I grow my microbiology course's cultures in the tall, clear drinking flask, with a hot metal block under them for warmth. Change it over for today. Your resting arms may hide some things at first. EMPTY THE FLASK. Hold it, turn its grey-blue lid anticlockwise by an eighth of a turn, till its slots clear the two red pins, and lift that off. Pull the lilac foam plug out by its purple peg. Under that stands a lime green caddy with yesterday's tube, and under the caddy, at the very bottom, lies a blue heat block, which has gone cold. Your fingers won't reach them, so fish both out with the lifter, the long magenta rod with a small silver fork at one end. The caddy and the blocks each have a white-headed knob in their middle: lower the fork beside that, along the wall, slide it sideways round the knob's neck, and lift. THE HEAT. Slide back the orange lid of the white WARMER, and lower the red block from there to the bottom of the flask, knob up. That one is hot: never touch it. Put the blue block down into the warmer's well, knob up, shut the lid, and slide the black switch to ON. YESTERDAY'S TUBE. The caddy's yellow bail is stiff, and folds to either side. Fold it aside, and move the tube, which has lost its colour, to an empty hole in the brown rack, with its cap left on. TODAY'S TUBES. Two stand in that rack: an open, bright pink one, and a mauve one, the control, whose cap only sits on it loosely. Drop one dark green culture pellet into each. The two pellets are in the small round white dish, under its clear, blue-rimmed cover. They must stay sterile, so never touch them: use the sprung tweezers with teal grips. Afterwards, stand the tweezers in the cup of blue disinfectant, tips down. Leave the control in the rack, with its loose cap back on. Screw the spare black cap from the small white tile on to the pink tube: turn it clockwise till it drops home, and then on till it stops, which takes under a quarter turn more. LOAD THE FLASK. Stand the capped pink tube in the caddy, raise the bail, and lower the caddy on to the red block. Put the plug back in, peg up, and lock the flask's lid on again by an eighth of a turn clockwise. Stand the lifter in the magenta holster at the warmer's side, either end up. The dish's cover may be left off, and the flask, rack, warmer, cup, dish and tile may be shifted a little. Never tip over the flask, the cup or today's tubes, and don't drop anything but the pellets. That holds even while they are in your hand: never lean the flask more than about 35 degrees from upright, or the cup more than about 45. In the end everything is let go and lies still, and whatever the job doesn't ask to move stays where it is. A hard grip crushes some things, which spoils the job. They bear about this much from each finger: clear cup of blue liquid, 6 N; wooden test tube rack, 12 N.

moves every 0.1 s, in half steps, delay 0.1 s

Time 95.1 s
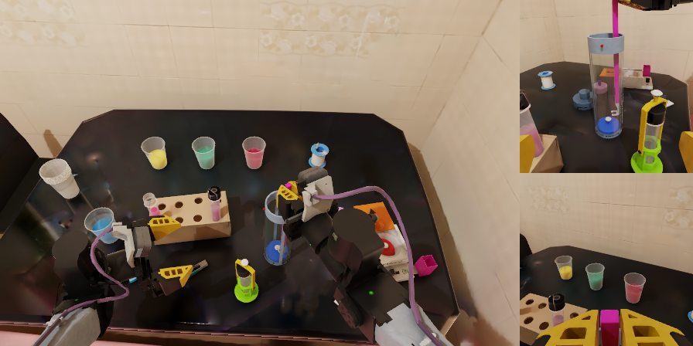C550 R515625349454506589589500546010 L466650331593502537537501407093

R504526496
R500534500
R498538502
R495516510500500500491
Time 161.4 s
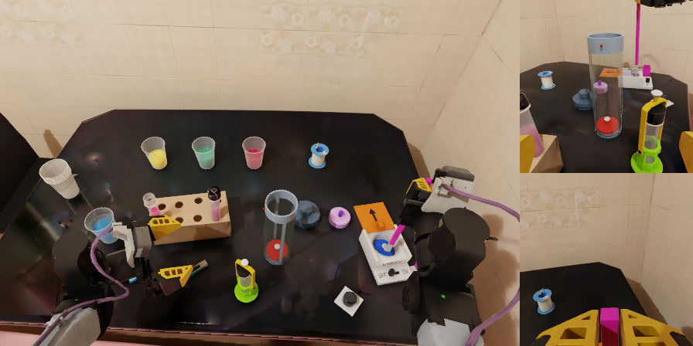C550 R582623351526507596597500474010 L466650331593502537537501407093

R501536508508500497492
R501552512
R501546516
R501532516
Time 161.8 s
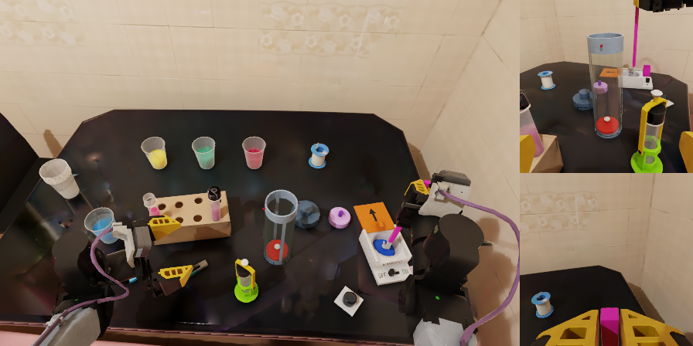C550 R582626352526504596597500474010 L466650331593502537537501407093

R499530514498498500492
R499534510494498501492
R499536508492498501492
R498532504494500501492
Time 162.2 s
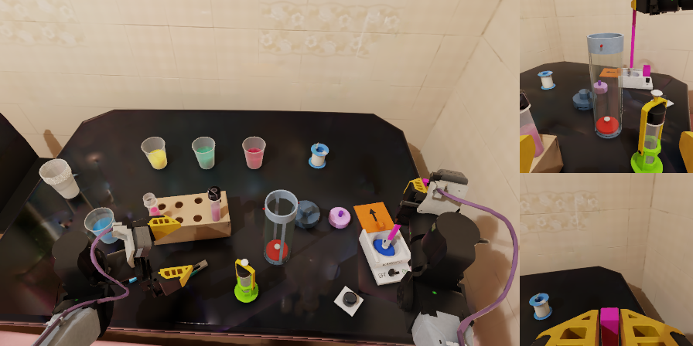C550 R583627354526503597597500474010 L466650331593502537537501407093

R498532504494500501492
R498532502494500503491
R496532502494498503491
R496532502494498501492
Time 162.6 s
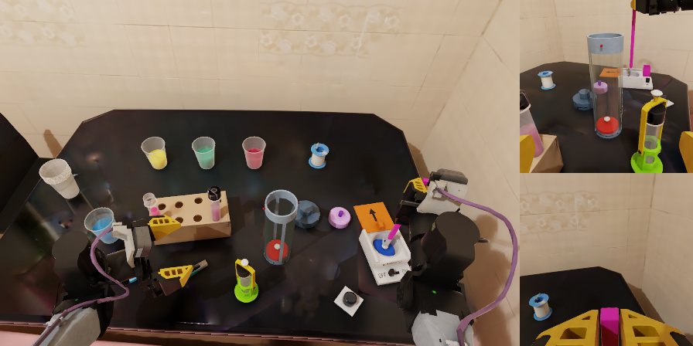C550 R583627354526503597597500474010 L466650331593502537537501407093

R496536500494498501491
R498540498492500501491
R495546492488500503491
R495550484484500503492
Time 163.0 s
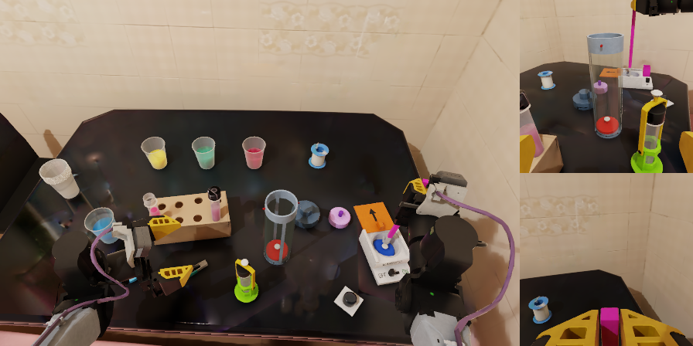C550 R583627354526500597597500474010 L466650331593502537537501407093

R492550479484500505492
R491550471482500506492
R491550471480500506492
R492552473478500506491
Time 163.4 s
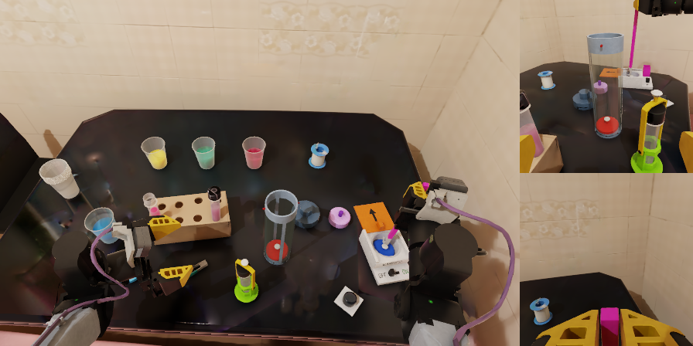C550 R582627350526497597597500474010 L466650331593502537537501407093

R494532482482500506491
R495512492484500503491
R498508496486500503491
R500504498486500503491
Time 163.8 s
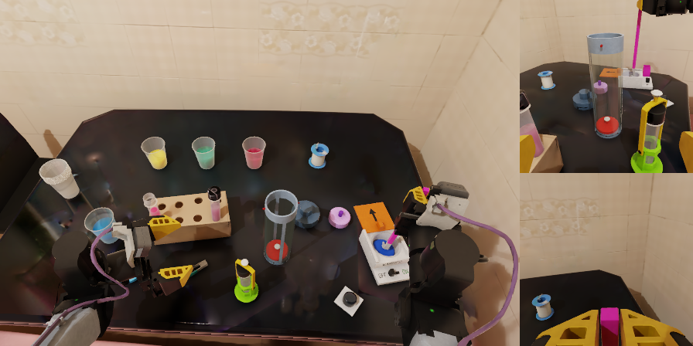C550 R581627349526499597597500474010 L466650331593502537537501407093

R500496498486500503491
R498488498488500503491
R498472502492500503491
R500456504498500500491
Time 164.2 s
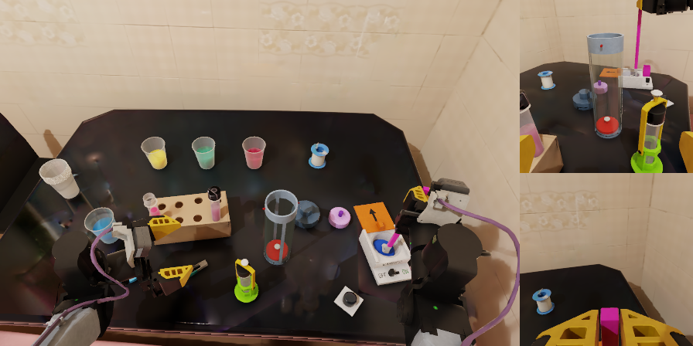C550 R581626349526504596597500474010 L466650331593502537537501407093

R503462508
R503480510496500500491
R501496510494498503492
R499494506
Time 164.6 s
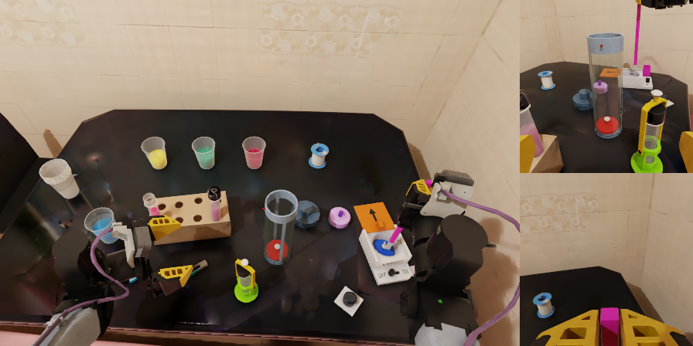C550 R582624351526505596597500474010 L466650331593502537537501407093

R498486502
R500480500
R500480498
R500480498
R500480498
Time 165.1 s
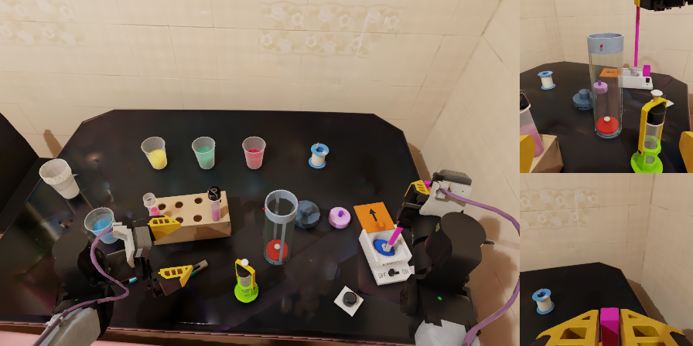C550 R582625351526506596597500474010 L466650331593502537537501407093

R500484498
R500490498
hold
hold
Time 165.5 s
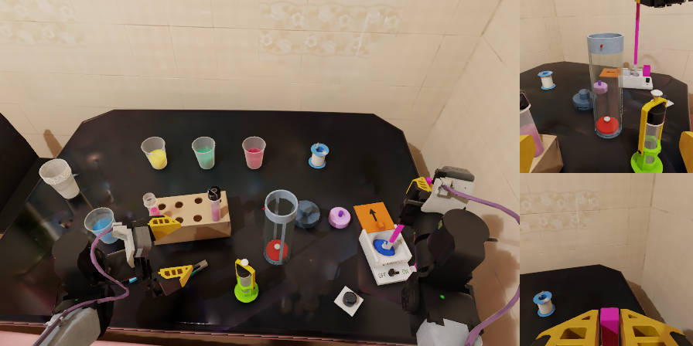C550 R582623351526506596597500474010 L466650331593502537537501407093

hold
R500496498
R500494498
R500494500
R497484494
R493472491504500498492
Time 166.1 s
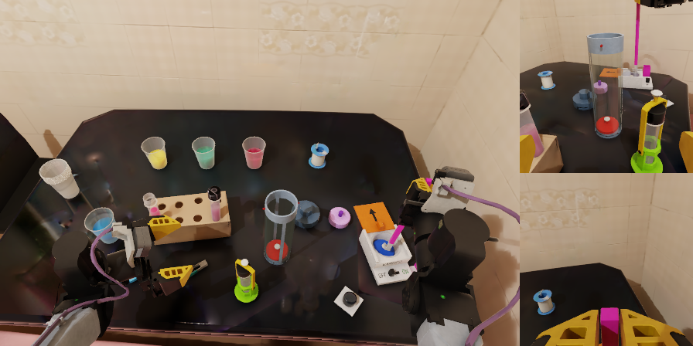C550 R582623351526507596597500474010 L466650331593502537537501407093

R489458489502490498492
R487454491500482498492
R507448485496470496491
R524448480494460497492
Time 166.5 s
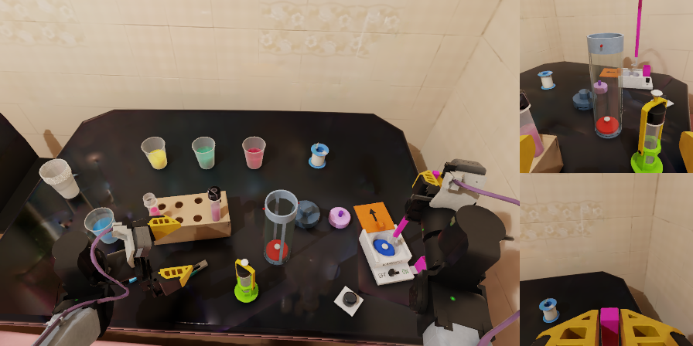C550 R582612348521502598598500479010 L466650331593502537537501407093

R542464476494458495491
R539488483494456495491
R531510489492456497491
R533524487494452499491
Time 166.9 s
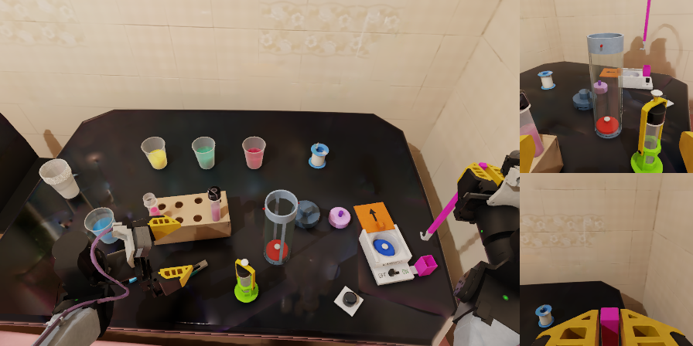C550 R596604343511502599599498489010 L466650331593502537537501407093

R535524485498450496491
R519520488499458494491
R502528496501462494491
R490530501501468494491
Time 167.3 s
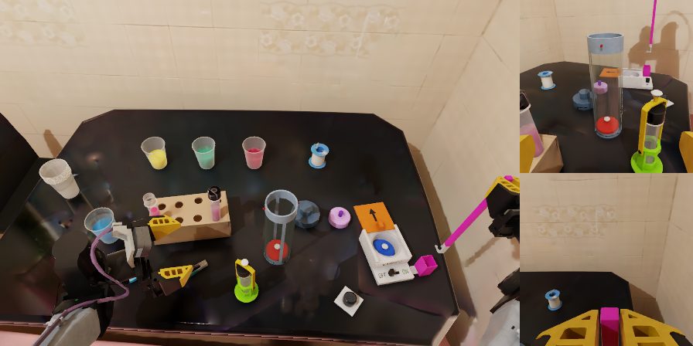C550 R603608340495504600600501505010 L466650331593502537537501407093

R498536502502476496491
R508544501498484500491
R505548506498488502491
R499552508496490502491
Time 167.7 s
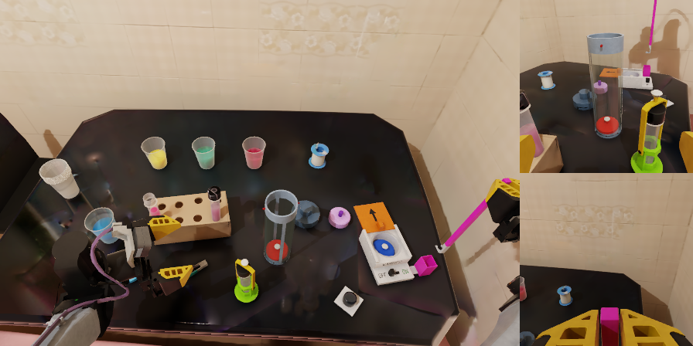C550 R603609340486502599599499514010 L466650331593502537537501407093

R497554508494492503492
R499554510494494505492
R499554510494494505492
R499556510495496506492
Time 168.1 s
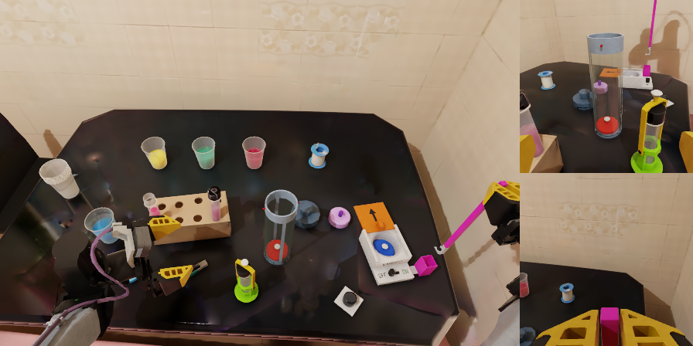C550 R603612340484503599599498516010 L466650331593502537537501407093

R501550510495496506491
R503546510494498505492
R503540510494498505491
R503540510494498505491
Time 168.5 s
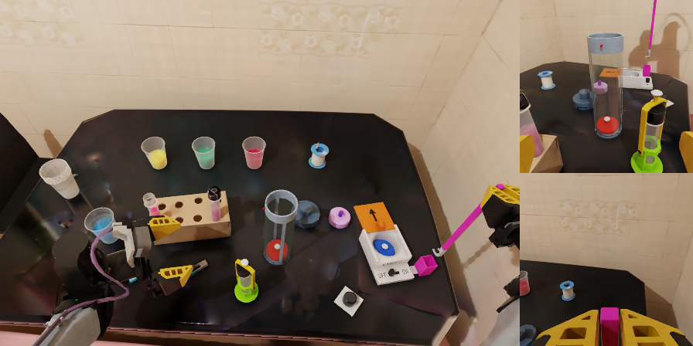C550 R603614340484503599599498516010 L466650331593502537537501407093

R501538508494498505492
R501538508495498506491
R501538508495498506491
R501538508495498506492
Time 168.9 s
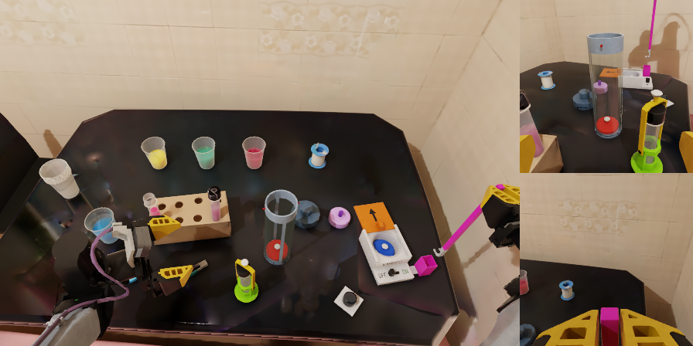C550 R604614340484503599599498516010 L466650331593502537537501407093

R501534508494498505492
R499522506
R496508504
R496504502
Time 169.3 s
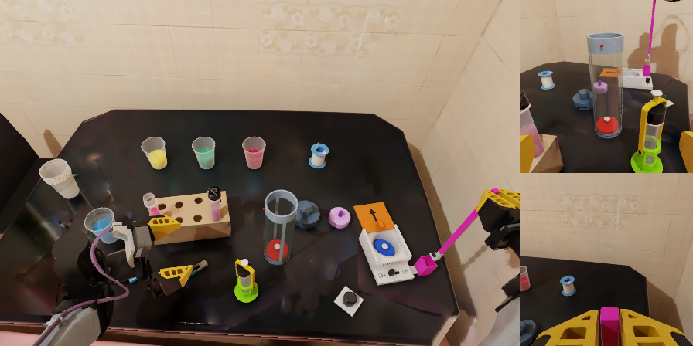C550 R604618341483505598599500517010 L466650331593502537537501407093

R498504500
hold
hold
hold
hold
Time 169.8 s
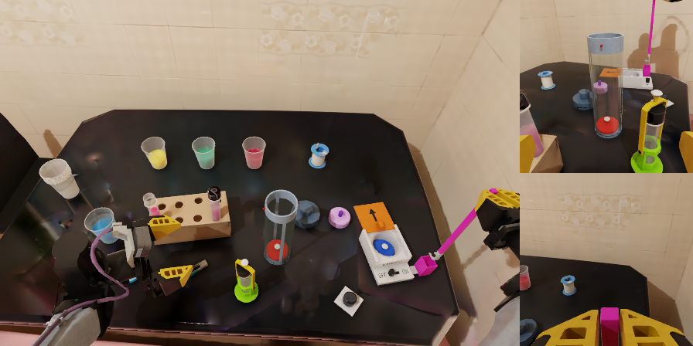C550 R604618341483505598599500517010 L466650331593502537537501407093

hold
hold
hold
hold
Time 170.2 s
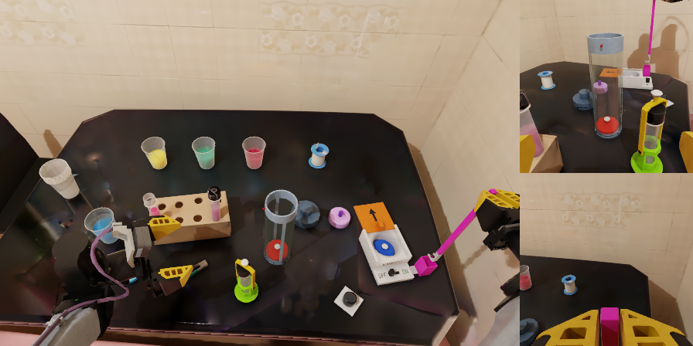C550 R603619341483505598599501517010 L466650331593502537537501407093

hold
R502504498
R504512498502502498492
R504520498
R504522498
R506520499505502494492
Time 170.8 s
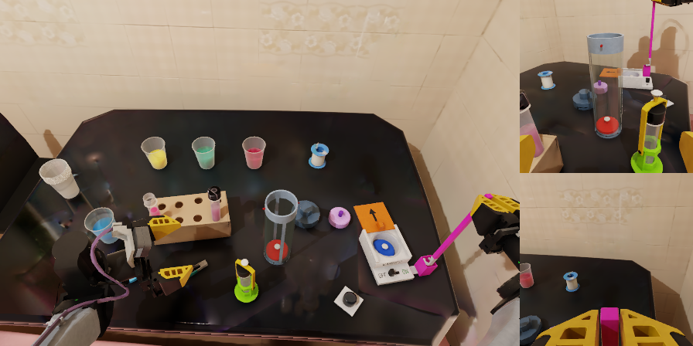C550 R603623341483507598598504517010 L466650331593502537537501407093

R506522499507502491492
R508532499505502492492
R510540501503502494492
R514548501500506496492
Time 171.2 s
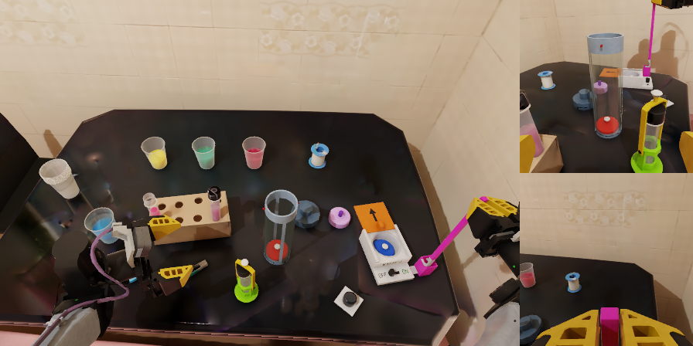C550 R601623341480503598598500520009 L466650331593502537537501407093

R518554502498508498492
R522560504494508501492
R524566504492510503492
R524570504490510503492
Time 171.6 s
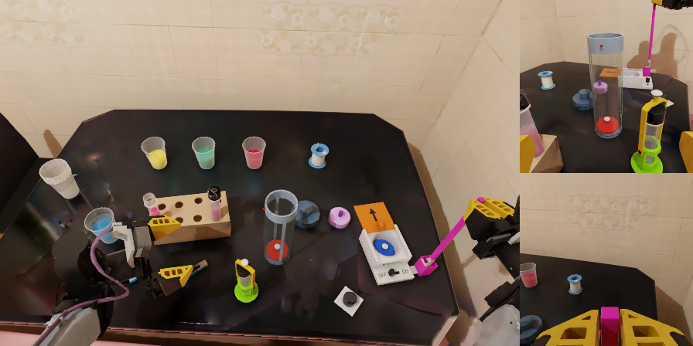C550 R600623340478501598597497522009 L466650331593502537537501407093

R524574504490512505492
R526576504490512505492
R526574504490514505492
R529574506488514505492
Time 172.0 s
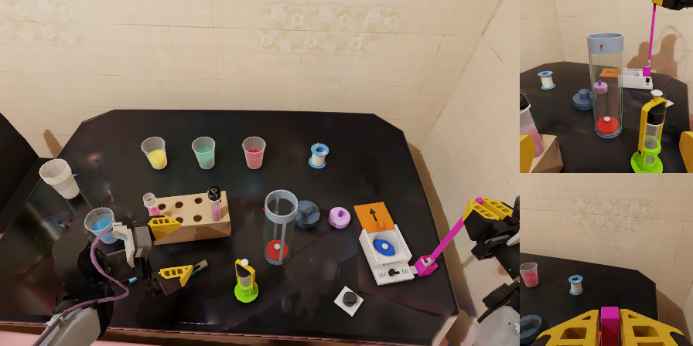C550 R599623340477499597597496523010 L466650331593502537537501407093

R531574505487514507492
R531574505487514507492
R531574505487514507492
R531574505487514507492
R531574505487514507492
R531574505487514507492
R527552508487514507492
R523532508487514507492
R517508507487514507492
